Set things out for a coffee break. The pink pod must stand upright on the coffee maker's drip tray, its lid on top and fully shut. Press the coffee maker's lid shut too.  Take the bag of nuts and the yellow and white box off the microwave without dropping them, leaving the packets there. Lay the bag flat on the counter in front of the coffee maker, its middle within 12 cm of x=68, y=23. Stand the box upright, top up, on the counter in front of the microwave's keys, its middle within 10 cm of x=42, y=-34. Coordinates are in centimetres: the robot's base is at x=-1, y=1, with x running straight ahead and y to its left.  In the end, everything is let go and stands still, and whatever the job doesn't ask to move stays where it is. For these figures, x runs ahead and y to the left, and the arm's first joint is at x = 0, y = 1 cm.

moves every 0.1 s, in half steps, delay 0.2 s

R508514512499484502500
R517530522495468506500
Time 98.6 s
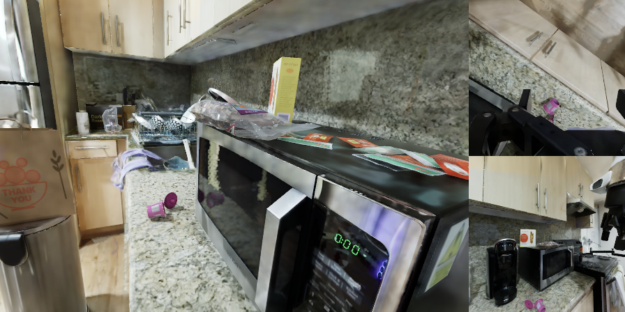C516 R394507349527596498419524553087e328459242

R525542535493456506500
R530548539494450508500
R531550543494446508500
R533550542494444508500
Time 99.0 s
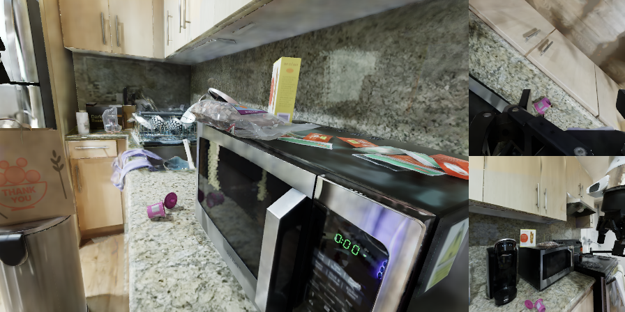C516 R395511352525597500412523541087e330458243

R533548542494444508500
R533548542493444506500
R533546542493444506500
R531546543493444506500
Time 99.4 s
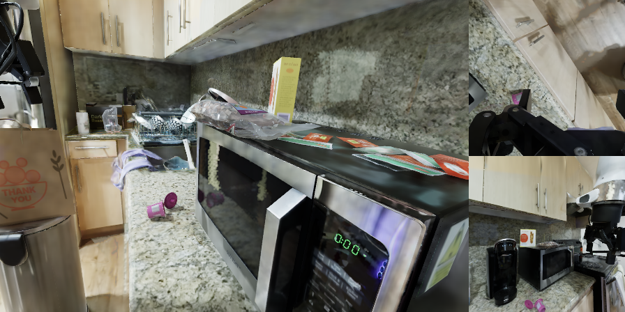C516 R400518357520598502403519515087e337454246

R531546543493444506500
R534546544493444506500
R534546544493444506500
R534544546493444506500
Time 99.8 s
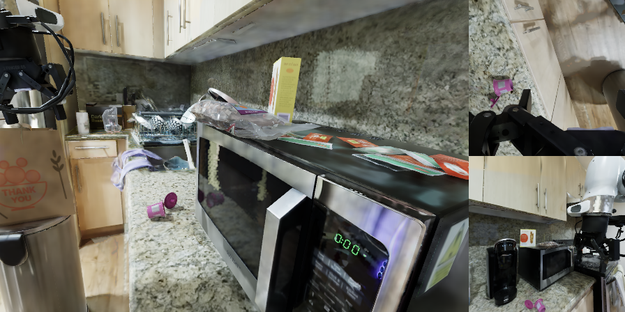C516 R403526363515599504402515488087e344450251

R535542548493444506500
R538540552493444506500
R538538552493444506500
R538540553493444506500
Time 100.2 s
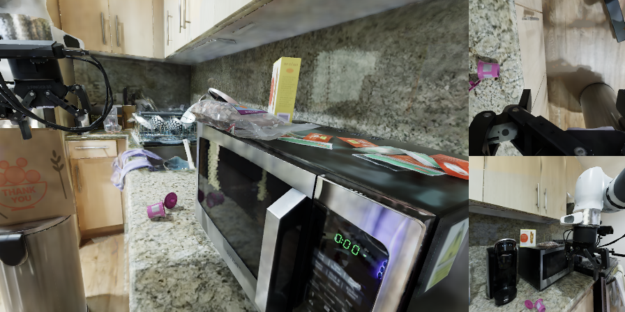C516 R407534367510599503408510461087e351447257

R538540553495444506500
R539540555495446506500
R536540554494446508500
R536540554494446508500
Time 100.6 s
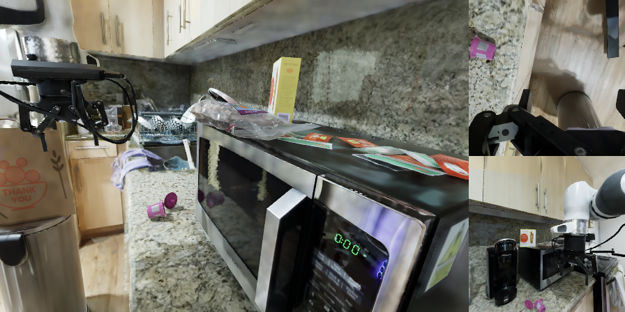C516 R411541373506600501422505437087e358445266

R535540556495446510500
R534542559496446509500
R532542559497446511500
R532542559497446511500
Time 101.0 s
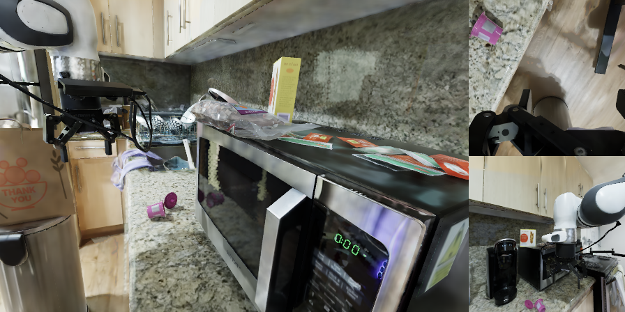C516 R416548378502600498442499419087e364445277

R534542559497446511500
R536542558497446511500
R541542557497446511500
R545542554495446512500
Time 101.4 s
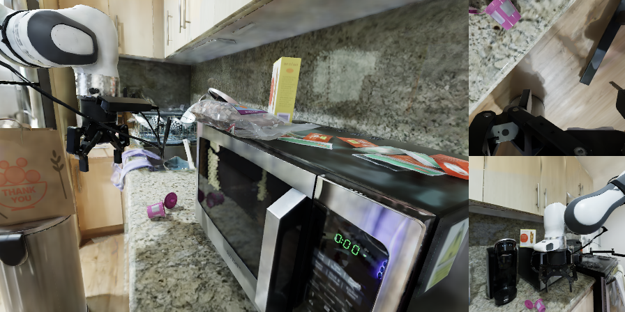C516 R420555383499600494466494406087e369447288

R554542549495448510500
R559542545493448512500
R561538539493450512500
R559532531493456512500
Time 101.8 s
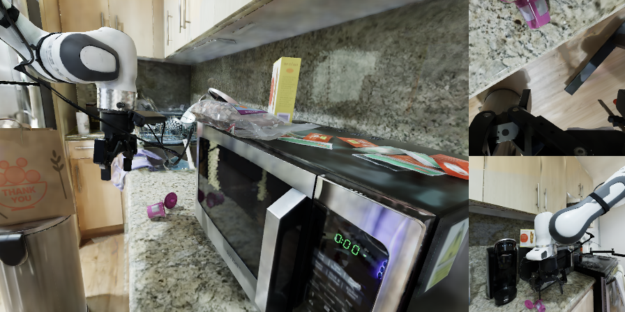C516 R426563389498600490494490401087e373450299

R551526527495462510500
R533512522496476509500
R526506519498480507500
R521502517498482507500
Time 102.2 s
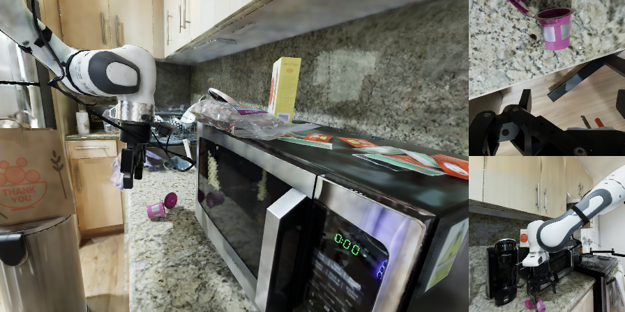C516 R434569392497599486515487402087e378454308

R521502515498482507500
R522502512498484507500
R522504512498484507500
R520504511498486507500
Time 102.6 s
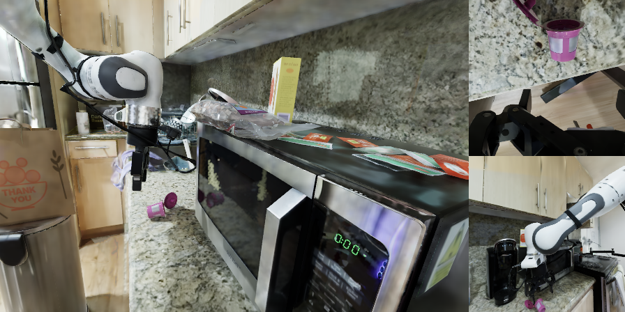C516 R437571394496599485524486404087e380457311

R520504511497486505500
R515502510497488505500
R511498509499492504500
R509494508499494504500
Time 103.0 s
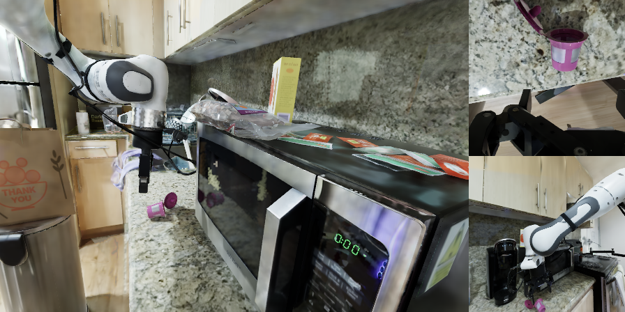C516 R440573394496599484530486406087e382458313

R506492505
R504490505
R501490504
R501492504
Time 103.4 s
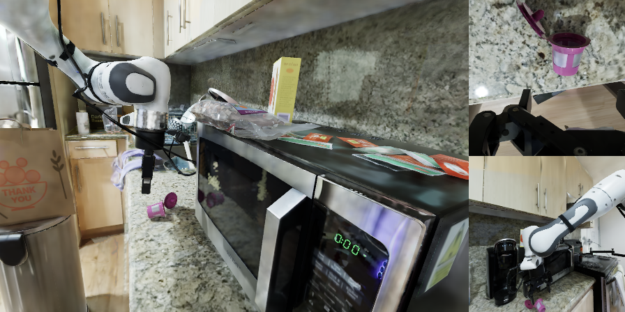C516 R441573395496599484532486406087e383459314

R501494504
R501496504
hold
hold
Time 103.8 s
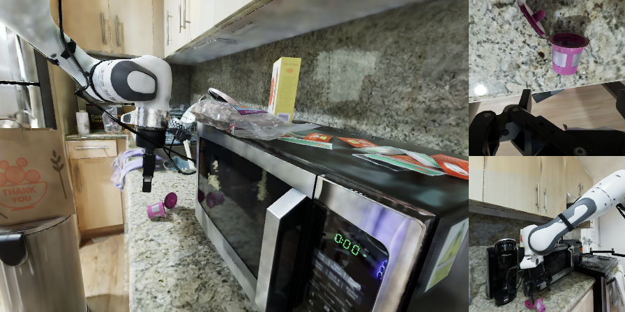C516 R441572395495598483534486407087e383459314

hold
hold
hold
hold
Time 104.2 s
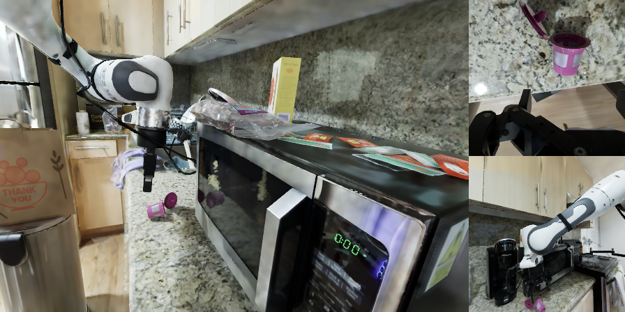C516 R441572395495598483534486407087e383460315

hold
R512528499500502500490
R522550498500502500490
R527562499500504500493
R528566502
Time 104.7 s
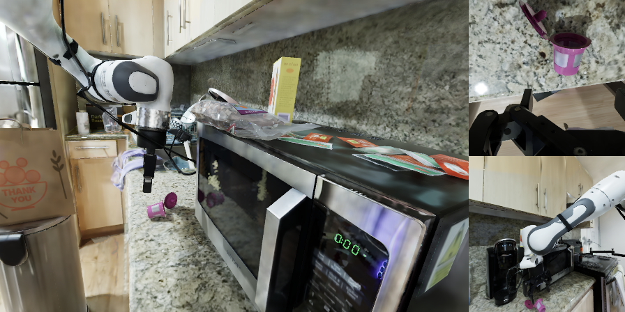C516 R442573395494598483533486407081e384460315

R525558507
R521548508
R517538510505500496500
R514530511505500496496
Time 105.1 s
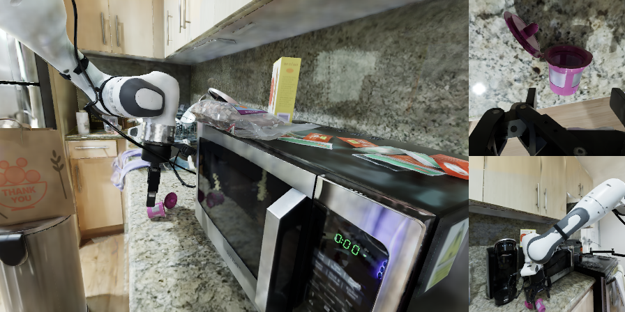C516 R445582393493598481532484407077e387463318

R511526509505500496500
R509524510505500496500
R509522508505500496500
R509522508
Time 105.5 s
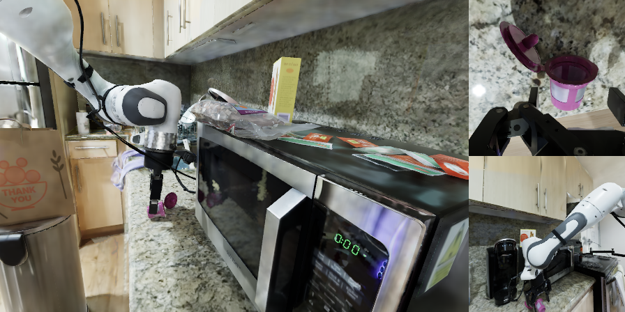C516 R446586393493598481532485406073e388465320

R506518507505498496494
R506514507505498496494
R504510507503500497489
R504508505503500497494
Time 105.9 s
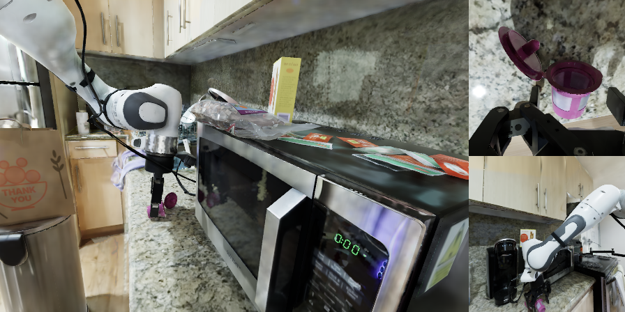C516 R446589393493598482532485406069e389466321

R504508505503500497489
R504508505505500496494
R503506503503500497460
R500506500501500498460
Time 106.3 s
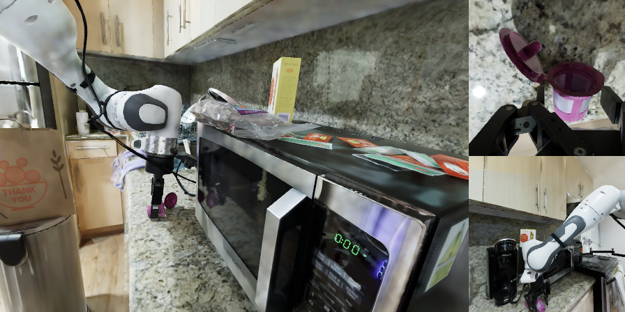C516 R447590394493598482532485406058e389466321

R499504498501500498460
R499502498501500498460
R499502496502500499461
R499502496500500500462
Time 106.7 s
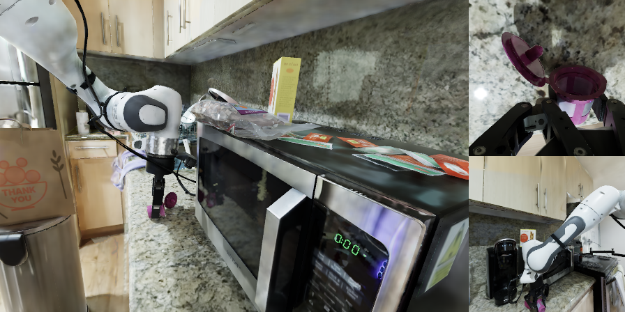C516 R447590395494598483532486406039e389466321

R498502494500500500462
R498502494
R498502494
R498502494
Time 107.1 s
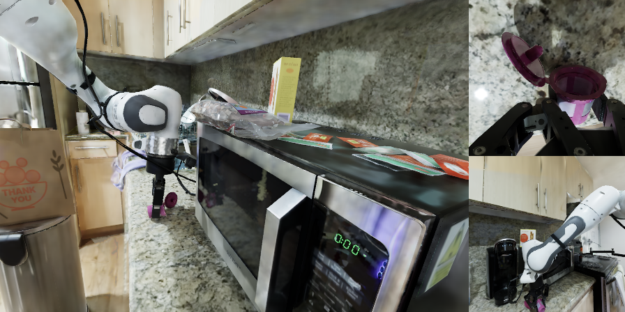C516 R447590395494598483532486406039e389466321

R498502494
R498502494
R498502494
R499502496
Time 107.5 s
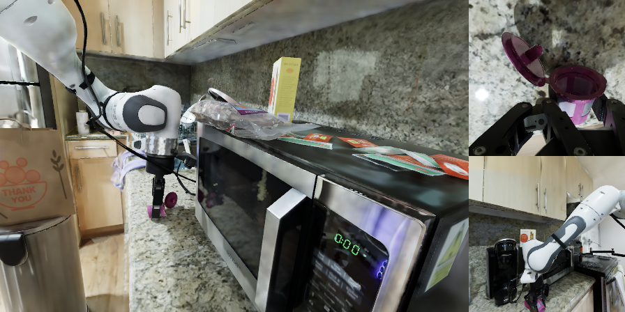C516 R447590395494599484532486406039e389466321

R497502497
R497502497
R497502497
R497502497
R497502497
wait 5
R502464506499500496490
R504426513500500494490
R509412522506500477490
R515402529510500464490
R513412532516500454490
R509424531518500449490
R510434526518502447490
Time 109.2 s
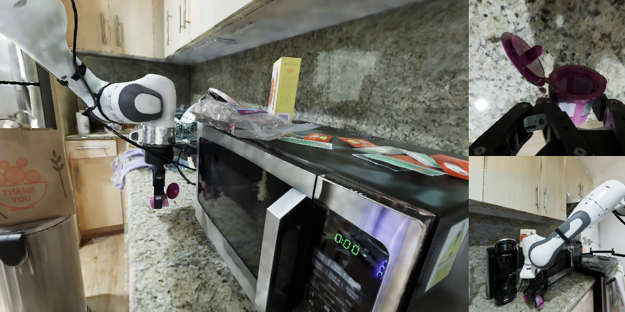C516 R449582397504599486531486406039e386463318

R512438526520502446490
R514438527522502448490
R517436529522502448490
R521436529522502448490
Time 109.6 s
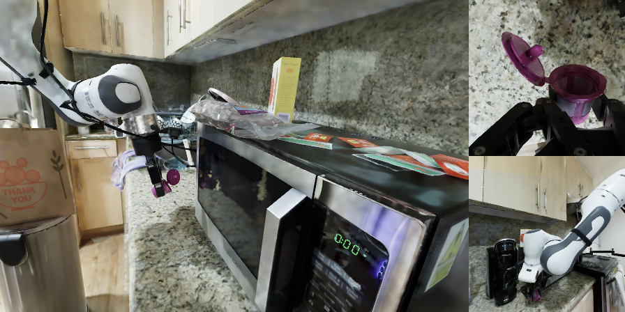C516 R450576401530595494529485405039e380458313

R526436532523502450490
R537440533525502449490
R545444533525502449490
R556446534525502449490
